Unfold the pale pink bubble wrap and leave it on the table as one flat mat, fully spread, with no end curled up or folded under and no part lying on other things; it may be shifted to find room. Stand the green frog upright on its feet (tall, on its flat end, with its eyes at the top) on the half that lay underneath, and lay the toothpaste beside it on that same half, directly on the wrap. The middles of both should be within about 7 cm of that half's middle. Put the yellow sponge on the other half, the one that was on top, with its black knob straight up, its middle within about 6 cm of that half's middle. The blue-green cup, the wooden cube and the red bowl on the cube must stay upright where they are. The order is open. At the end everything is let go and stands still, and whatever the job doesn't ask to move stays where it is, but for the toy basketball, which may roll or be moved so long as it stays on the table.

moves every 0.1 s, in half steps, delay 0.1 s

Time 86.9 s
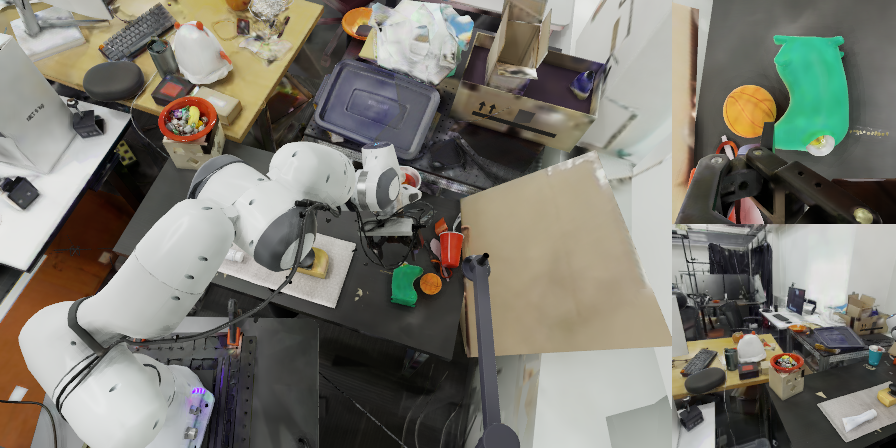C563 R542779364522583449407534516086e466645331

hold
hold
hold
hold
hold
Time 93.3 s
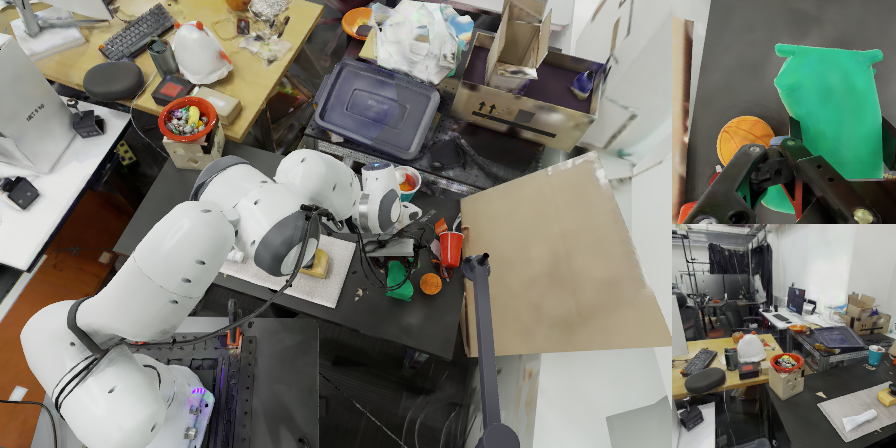C563 R543784354523584451407534515052e468643329

R437478552517512483490
R442476542517508486490
R435466538519508485490
R434460533520510484490
R430454534523512481490
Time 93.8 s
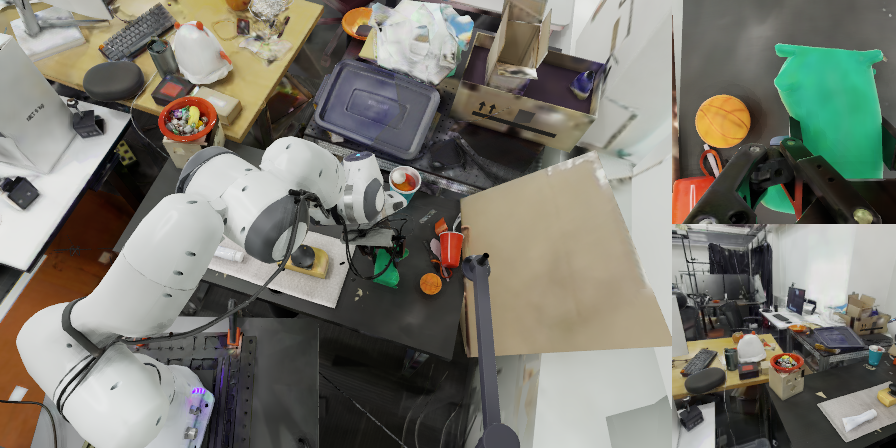C563 R533783364526586455412540525052e463640332

R442458521519508485490
R439456524517508483490
R436456526519510482490
R431456533522510479490
R444460523517506483490
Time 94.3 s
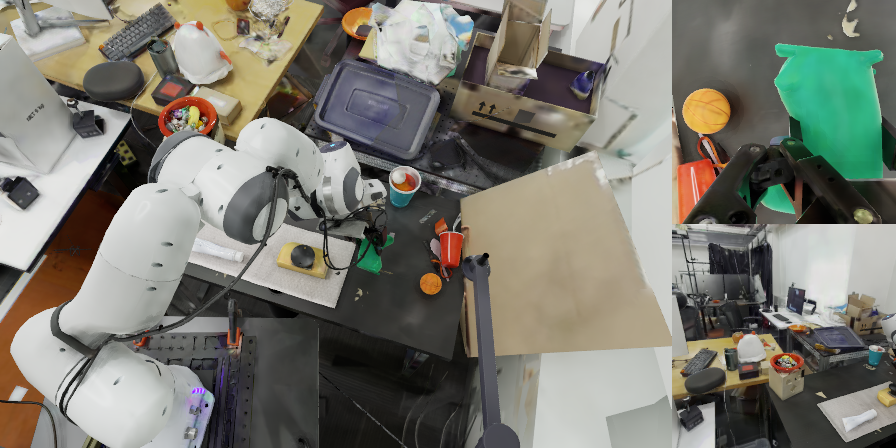C563 R522778373531587462419545538052e455632335

R440460521519506482490
R437460523522508482490
R429458530525510480490
R441464520519506485490
R436462519520506484490
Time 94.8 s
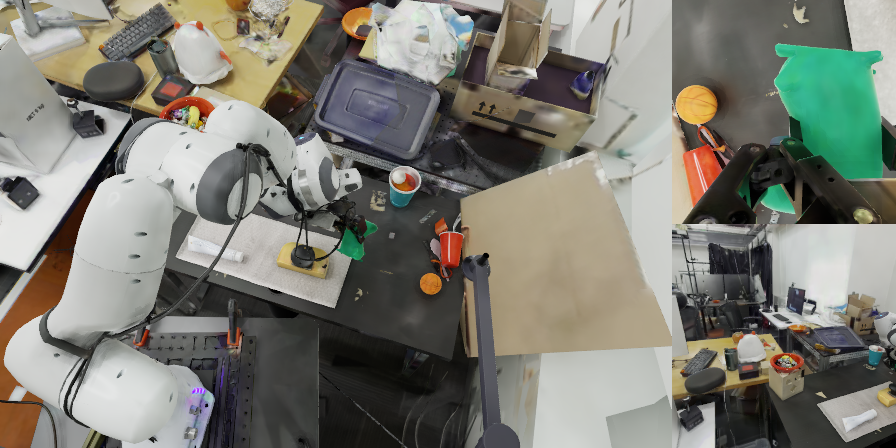C563 R510774381538587469428549550052e446627338

R431464520522508482490
R424464524525510480490
R439468514519506485490
R433470513519508485490
R430470516521508485490
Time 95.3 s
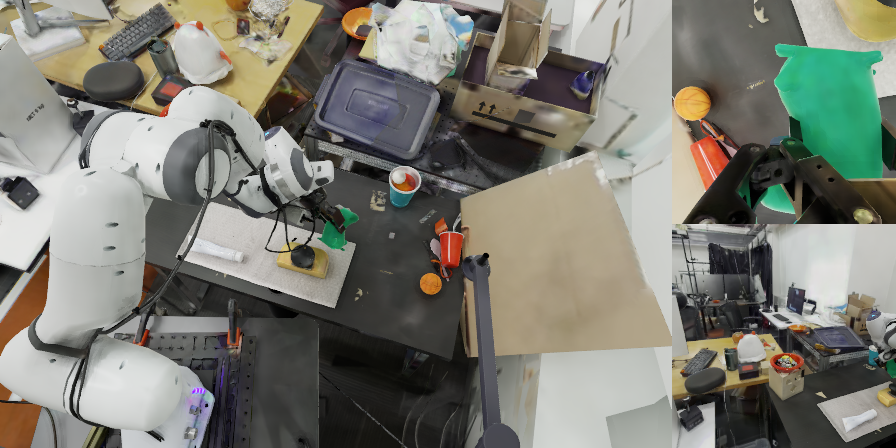C563 R498771387545585475438551560052e434623341

R423470519524510483490
R411472518526512481490
R406474518528512480490
R406476515528512480490
R406478512526512481490
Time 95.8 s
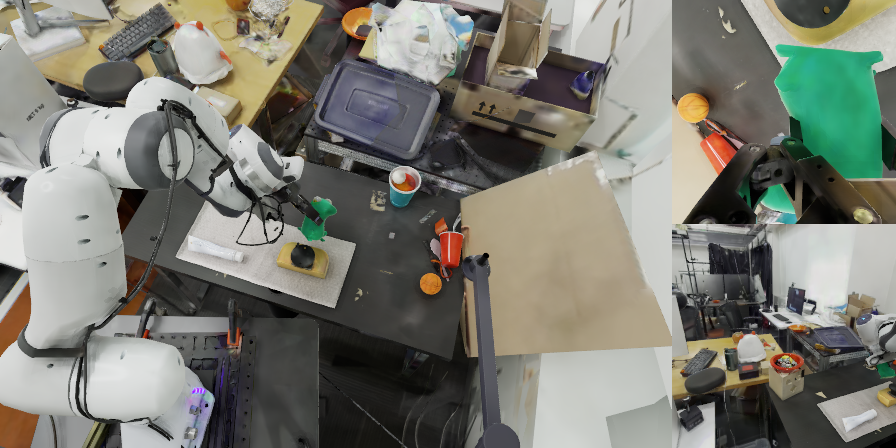C563 R483768394554582481452549573052e421621343

R407480509526512481490
R411482505525512480490
R414484503524512478490
R415486500524514478490
R418490500522514477490
